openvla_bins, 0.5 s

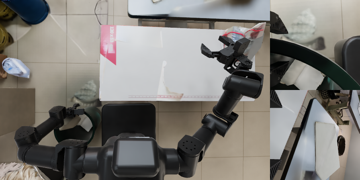R 420 -286 779, -35 -74 58, 92 -40 5, 108. L -520 180 1250, -5 -1 100, -2 100 1, 64. Camera 1754, 6 0 -100

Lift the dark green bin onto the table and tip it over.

128 128 128 128 128 128 255 128 128 128 127 127 128 0
